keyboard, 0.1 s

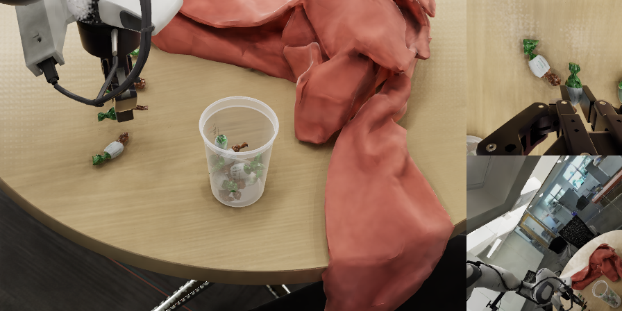R -138 725 721, 1 100 0, -29 0 96, 18. Camera 768, 1 75 66, 100 -1 0

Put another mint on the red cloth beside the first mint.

> a4 s1 q4 x18
